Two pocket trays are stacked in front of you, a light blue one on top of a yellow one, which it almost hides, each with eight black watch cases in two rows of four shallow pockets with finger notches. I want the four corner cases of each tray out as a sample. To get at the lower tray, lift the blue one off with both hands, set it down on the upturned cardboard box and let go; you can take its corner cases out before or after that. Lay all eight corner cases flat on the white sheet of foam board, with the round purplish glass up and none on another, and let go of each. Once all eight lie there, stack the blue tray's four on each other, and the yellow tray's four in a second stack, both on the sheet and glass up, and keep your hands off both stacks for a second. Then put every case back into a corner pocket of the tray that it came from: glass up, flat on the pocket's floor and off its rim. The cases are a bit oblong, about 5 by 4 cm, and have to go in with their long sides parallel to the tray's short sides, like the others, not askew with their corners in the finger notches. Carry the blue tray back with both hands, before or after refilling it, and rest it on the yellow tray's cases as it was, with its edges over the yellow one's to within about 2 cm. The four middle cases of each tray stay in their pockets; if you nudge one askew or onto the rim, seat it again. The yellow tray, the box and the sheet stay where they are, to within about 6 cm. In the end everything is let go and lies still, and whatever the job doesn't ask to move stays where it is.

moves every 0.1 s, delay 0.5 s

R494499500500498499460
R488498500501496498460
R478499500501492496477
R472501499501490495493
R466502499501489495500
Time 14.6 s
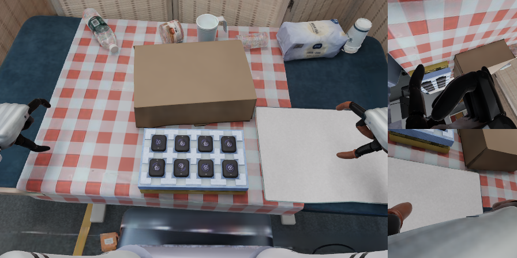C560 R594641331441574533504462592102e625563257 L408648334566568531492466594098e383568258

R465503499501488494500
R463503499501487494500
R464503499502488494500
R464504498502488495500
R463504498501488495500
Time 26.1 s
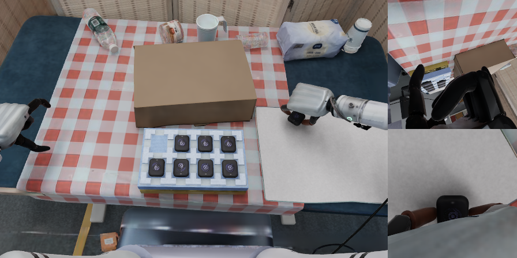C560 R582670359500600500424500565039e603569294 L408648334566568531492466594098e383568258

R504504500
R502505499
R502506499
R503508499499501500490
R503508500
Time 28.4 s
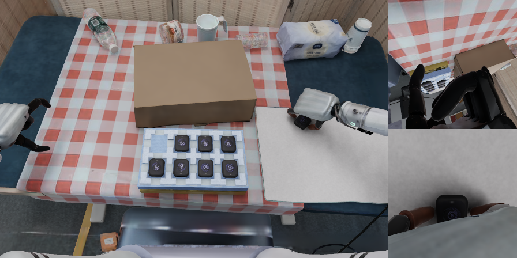C560 R589677361500600500427500569047e602580291 L408648334566568531492466594098e383568258

R476478490500496501500
R473480489500495500500
R469484486499495501500
R468486487500495501500
R467489486500495501500
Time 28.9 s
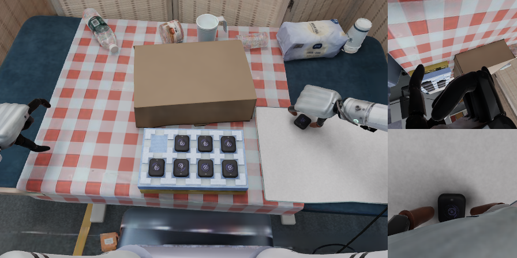C560 R587671359501600500425500567047e604572293 L408648334566568531492466594098e383568258

R467489486500494501500
R467490486499494500500
R467491486499494500500
R467492485500494501500
R468493485500494500500
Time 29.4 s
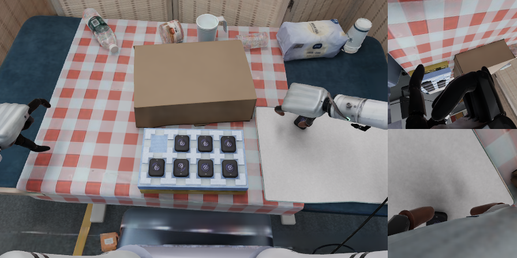C560 R573663354500600500420500559047e604559294 L408648334566568531492466594098e383568258

R467494485499494500500
R466494485500494501500
R466495485500494500500
R466495484499494500500
R465495484499493501500
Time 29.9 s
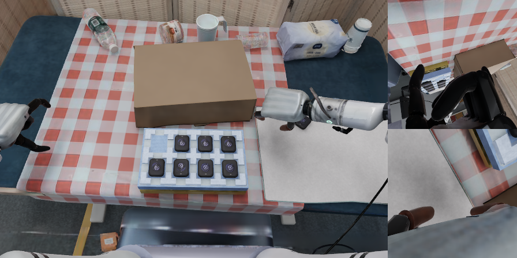C560 R557659347500600500414500550047e603553295 L408648334566568531492466594098e383568258

R466497483499493501500
R466497483500494500500
R465497483500494500500
R465497482499494501500
R465497482499493501500
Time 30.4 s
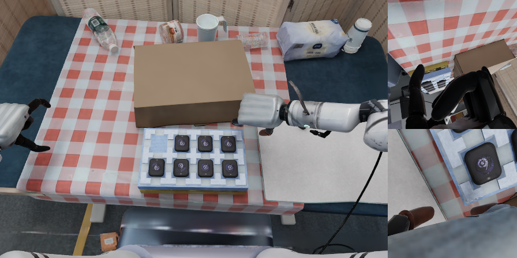C560 R540657341500600500409500541047e600551298 L408648334566568531492466594098e383568258

R465498482499493500500
R466498482499493500500
R466499482499493500500
R466499482499493500500
R465499481499494501500
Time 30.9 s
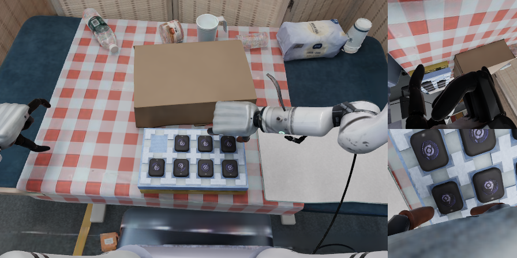C560 R524656334500600501405500530047e595553301 L408648334566568531492466594098e383568258

R466499482499493501500
R466500480498493500500
R467500484500493500500
R467501483500494500500
R472501485500494500500
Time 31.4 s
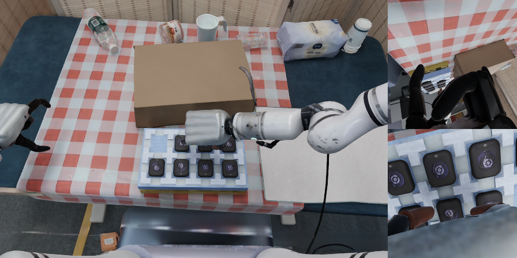C560 R507655328500600501402500519047e587555305 L408648334566568531492466594098e383568258

R480501488499496500500
R484502491500496500500
R485501491500496500500
R486501491500496500500
R489501493
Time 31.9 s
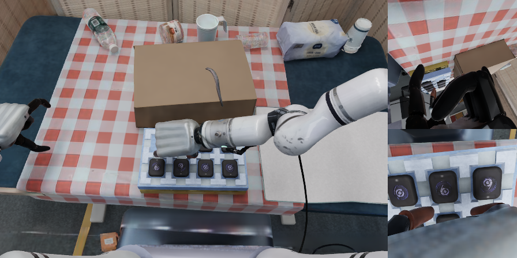C560 R490656321500600500400500509047e576557309 L408648334566568531492466594098e383568258

R491501494
R495500496
R496501496500498500500
R495502496
R494502495
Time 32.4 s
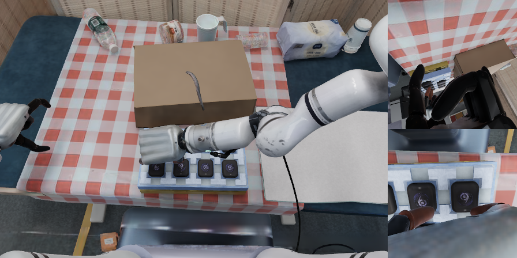C560 R483657317500600500400500503047e570559310 L408648334566568531492466594098e383568258

R494502495500498499500
R495502495
R497501497
R499500497
R500499498
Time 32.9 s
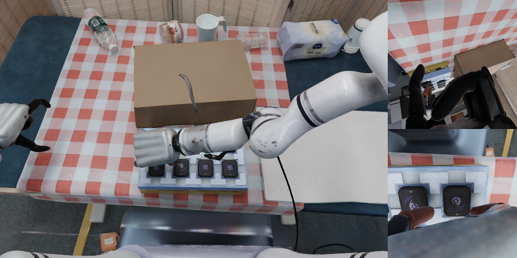C560 R480657316499600500400499502047e567560310 L408648334566568531492466594098e383568258

R500499497
R500499497
R500499497
hold
hold
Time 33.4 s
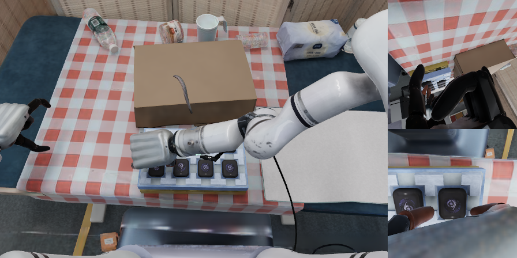C560 R478658316500600500400500501047e565560311 L408648334566568531492466594098e383568258

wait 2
R499504500
R499507500
R500509500
R501508500
R501507500
R501507500
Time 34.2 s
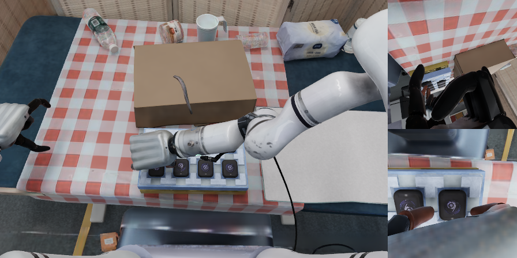C560 R478658315500600500400500500047e565561311 L408648334566568531492466594098e383568258

R501507500
R501505500500501500469
R500503500500501501469
R500502500499500500486
R500501500499500500486
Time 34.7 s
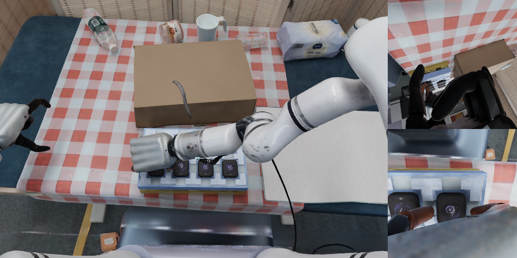C560 R478661315500600500400500500047e565563310 L408648334566568531492466594098e383568258

R501501500500500500486
hold
hold
hold
hold
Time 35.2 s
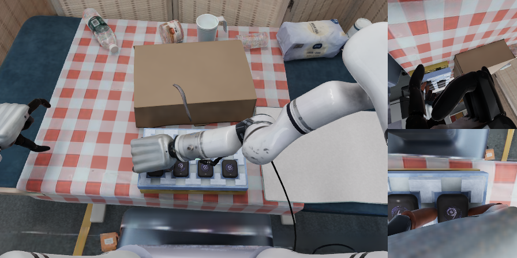C560 R478663315500600500400500500039e565565310 L408648334566568531492466594098e383568258

R502495500
R504489501
R512483505501503500490
R518481508501505500490
R526485509500506500490
R530488512500506501490
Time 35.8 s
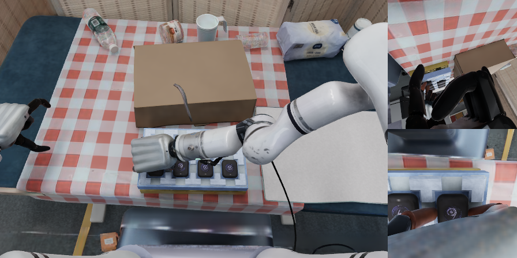C560 R478662315500600500400500500039e565565310 L408648334566568531492466594098e383568258

R533492512500507500490
R532493512501506500490
R532495511501506500490
R533496512501507500490
R533497512500507501490
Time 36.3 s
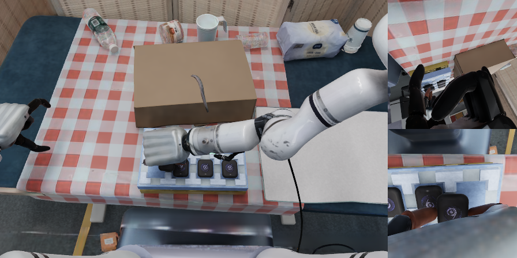C560 R487656317500600499400500507039e571557310 L408648334566568531492466594098e383568258

R533498512501506501490
R534499513502506500490
R532499512501506500490
R533500512501506500490
R533500513501506500490
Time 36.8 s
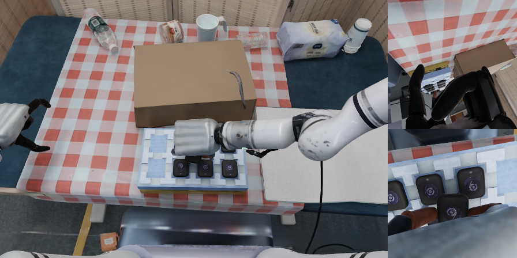C560 R504654321500600499402500518039e585553306 L408648334566568531492466594098e383568258

R534501513501507500490
R534502514502506500490
R534503513501506500490
R534503514501506499490
R534503513502506499490
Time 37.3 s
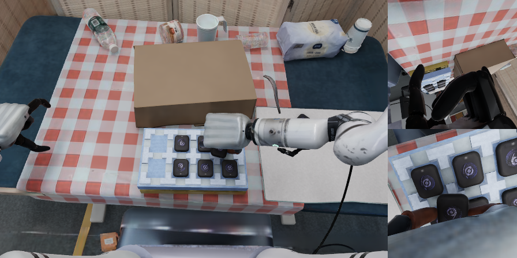C560 R521654326500600499404500529039e596552300 L408648334566568531492466594098e383568258

R534503513502506500490
R533504512501507500490
R533505513501506499490
R533505512501506500490
R534505513502506499490
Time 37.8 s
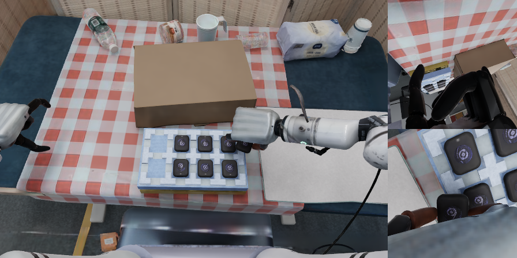C560 R538656330500600499408500540039e603550295 L408648334566568531492466594098e383568258

R534507512501506499490
R533507512501506500490
R532508511501506500490
R531509510501505500490
R531510511501505500490
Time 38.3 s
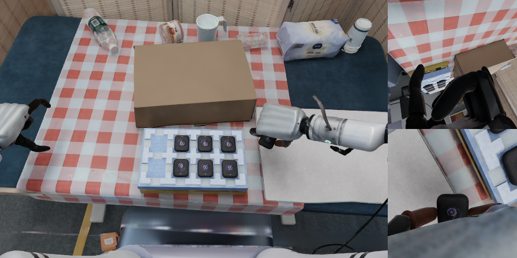C560 R555659335500600499414500550039e607552291 L408648334566568531492466594098e383568258

R531511511501505500490
R529513510501505499490
R525513508501504499490
R517509506501503500490
R513509505501502500490
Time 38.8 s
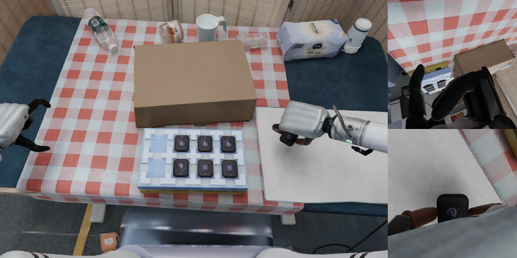C560 R572664340499600499420500560039e610556289 L408648334566568531492466594098e383568258

R511509505
R510509504500501500490
R508506504501501500490
R505505502
R503505501500501500490
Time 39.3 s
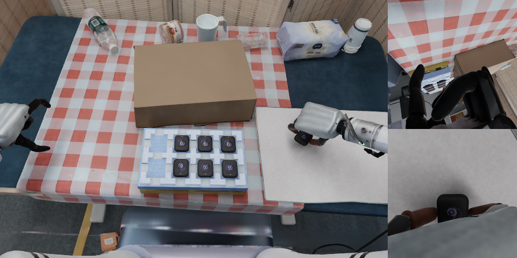C560 R584670343500600500425500566039e611563287 L408648334566568531492466594098e383568258

R502505502
R502505502
R503505502
R502504501
R501502501
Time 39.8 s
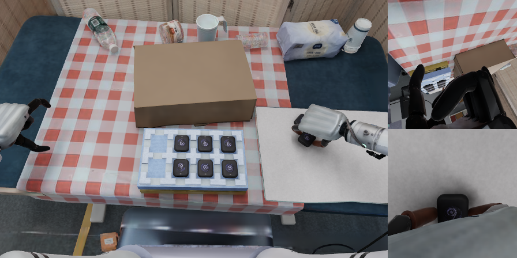C560 R588674344500600500426500568039e611569287 L408648334566568531492466594098e383568258

hold
hold
hold
R500500501501500499520
R500500501501500499520
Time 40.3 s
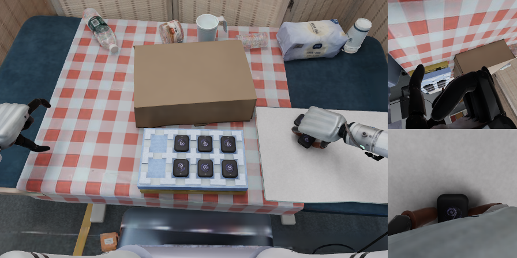C560 R589677344499600499427500568039e610572286 L408648334566568531492466594098e383568258

R500499501500501500510
R500496502500500500505
R499491501
R497487500
R490481499501497500500
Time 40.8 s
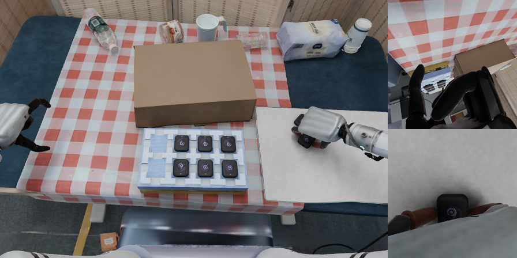C560 R589677344500600500427500568042e610571286 L408648334566568531492466594098e383568258

R484477499501494500500
R477478497500492500500
R474480495500491500500
R471482494500490500500
R471484494501489500500
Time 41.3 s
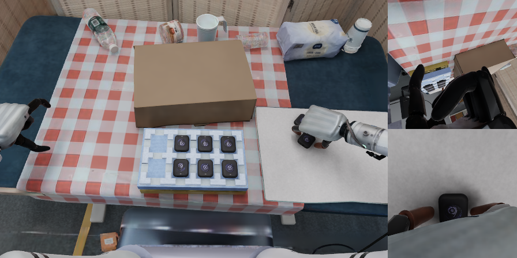C560 R588674344500600499426501568047e610568287 L408648334566568531492466594098e383568258

R470486494501489500500
R470487493500489500500
R469488493500489500500
R469490493501489499500
R468491493501488499500
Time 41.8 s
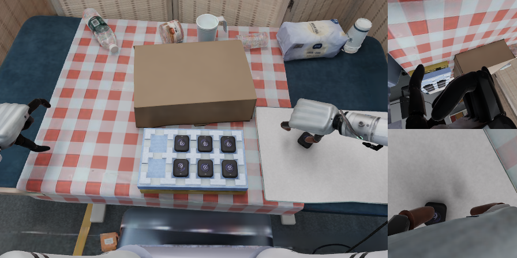C560 R576664342500600499417500556047e609557290 L408648334566568531492466594098e383568258

R467491494500488500500
R467492494500488500500
R467493492501488500500
R466495491501488500500
R466496492500488500500
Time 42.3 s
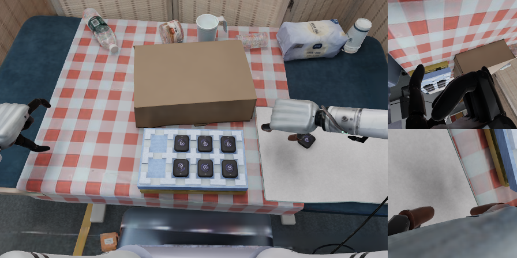C560 R560658339500600500408500539047e604552294 L408648334566568531492466594098e383568258

R466497493500489500500
R471498495501490500500
R479499496501493500500
R483500497501494500500
R485502497500494500500
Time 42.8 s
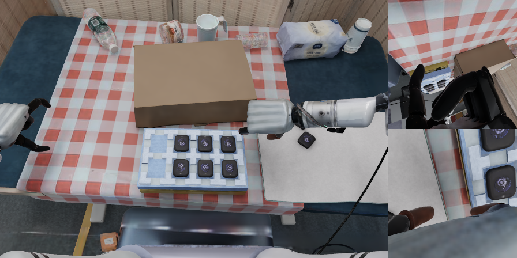C560 R544655336500600500402500520047e597549299 L408648334566568531492466594098e383568258

R486502498500495500500
R489502498501496500500
R492501498501497500500
R495500499
R495501500501498500500
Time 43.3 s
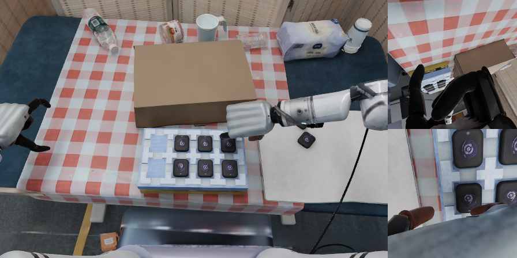C560 R532655334500600499400500506047e590549303 L408648334566568531492466594098e383568258

R495504500
R494505500501498500500
R495505500
R496502500
hold
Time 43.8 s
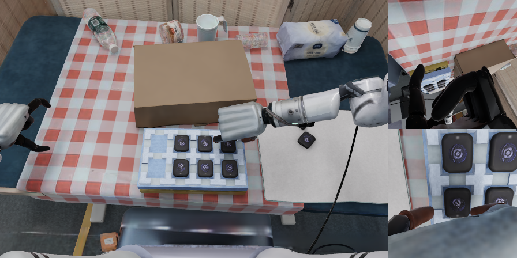C560 R528656333500600499400500502047e587551305 L408648334566568531492466594098e383568258

hold
hold
hold
hold
hold
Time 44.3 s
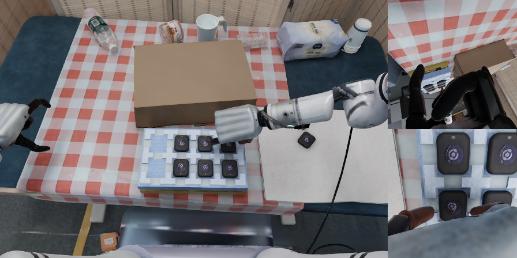C560 R526658333500600500400500500047e586553305 L408648334566568531492466594098e383568258

hold
hold
R501504500
R501507500
R501509500
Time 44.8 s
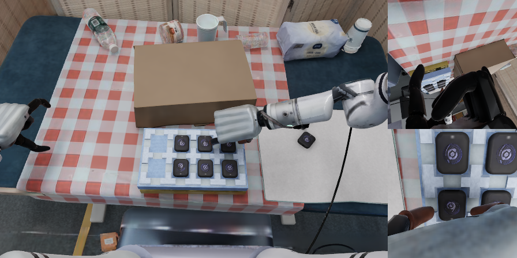C560 R526658333500600500400500500047e586553305 L408648334566568531492466594098e383568258

R500508500
R500506500
R501506499
R501507500
R501505499499500500469
R501503499499500500469
R501502499500500500486
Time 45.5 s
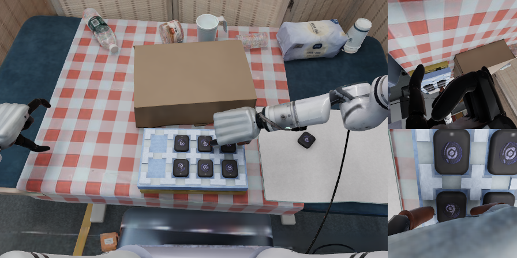C560 R526661333500600500400500500047e586555306 L408648334566568531492466594098e383568258

R501501499500500500486
R501501499500500500486
R501501499
hold
hold
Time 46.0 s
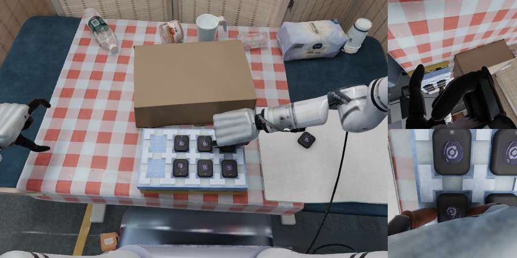C560 R526663333500600500400500500039e586557306 L408648334566568531492466594098e383568258

hold
R502496500
R503490501500501500490
R509483507500505500490
R513479512500507500490
R519480517500510501490
R522483518500512501490
R525487519500513500490
R525489520500513500490
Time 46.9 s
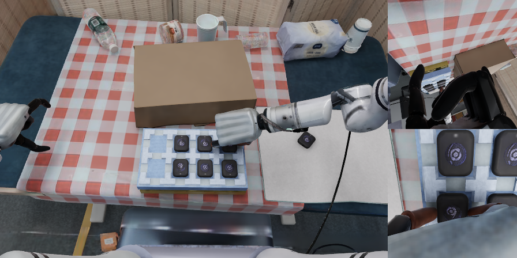C560 R527661333500600500400500501039e587555305 L408648334566568531492466594098e383568258

R526492520501514500490
R526494520501514500490
R526498520500514501490
R526500521500514501490
R527503521500514500490
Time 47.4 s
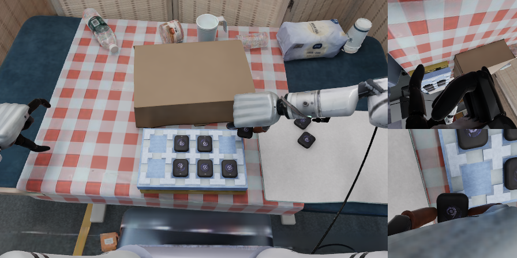C560 R538653340500600499402500520039e593548301 L408648334566568531492466594098e383568258

R526505521501514500490
R525510520501513500490
R523515518500512501490
R520519517500511500490
R518522515500510500490
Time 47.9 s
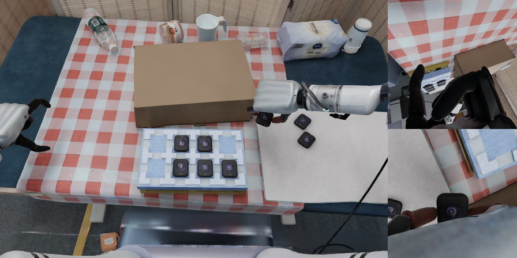C560 R552652349500600499410500543039e599548298 L408648334566568531492466594098e383568258

R513524512501508501490
R510523509501506500490
R505517506500504500490
R503513506
R502512505
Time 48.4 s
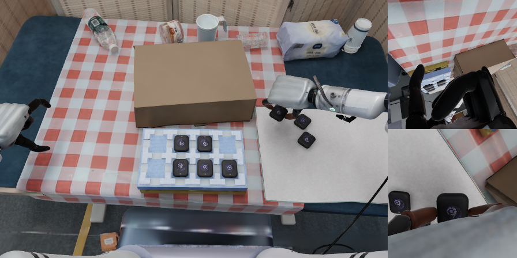C560 R565660357500600499421501562039e601555296 L408648334566568531492466594098e383568258

R502512503
R501510502501501500490
R501507502
R500505502
R500505503
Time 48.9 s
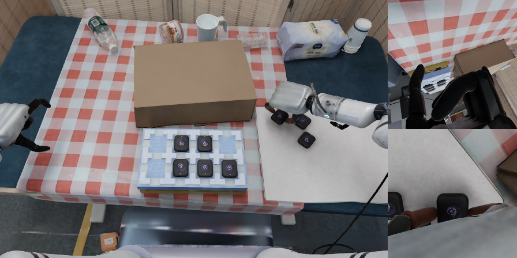C560 R569670361500600499426501568039e601565296 L408648334566568531492466594098e383568258

R500505502
R500506502
R500504502
hold
hold
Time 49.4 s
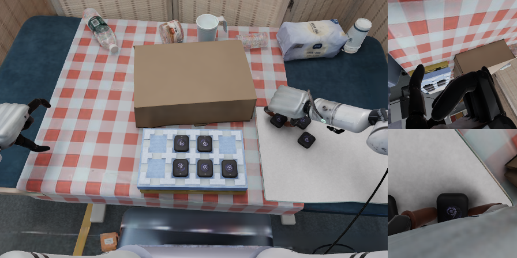C560 R570675361501600500427501568039e600570296 L408648334566568531492466594098e383568258

hold
hold
R500500501500500500520
R500499501500500500520
R500499501500500500510
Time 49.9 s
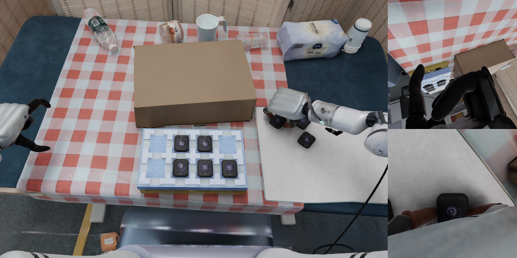C560 R570677361500600500427500568039e600573296 L408648334566568531492466594098e383568258

R499497501500500501505
R499491501
R500485501
R499477500
R497471499501499500500
R494466497501498500500
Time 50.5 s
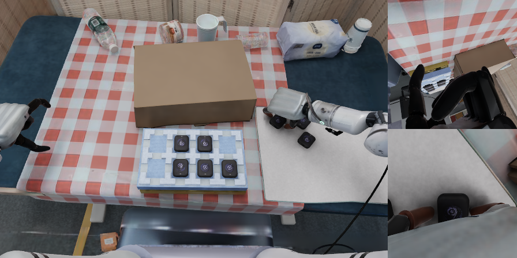C560 R570677361500600500427500569047e600572296 L408648334566568531492466594098e383568258

R492466495500497500500
R489467491500495501500
R488469488500494500500
R486474484500492500500
R483475483501491500500
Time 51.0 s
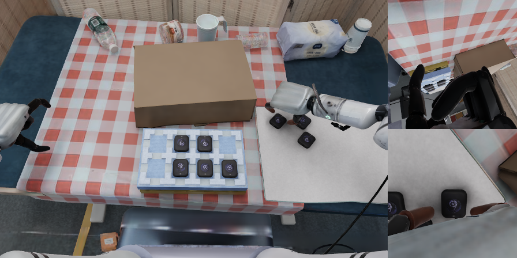C560 R569668360500600500426500567047e602563296 L408648334566568531492466594098e383568258

R482479480500491500500
R480481479500490500500
R479486477500489500500
R478488476500489500500
R478491476500489500500
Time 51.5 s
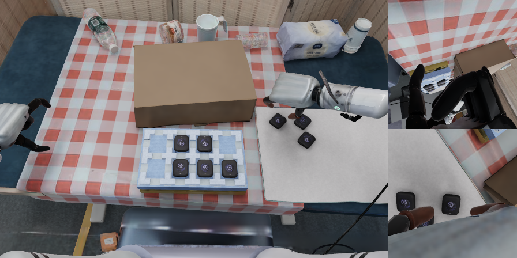C560 R563653354500600500419500559047e603548294 L408648334566568531492466594098e383568258

R478493476501489501500
R478496475500488501500
R477498475500488500500
R477501476500489500500
R476503474500489500500
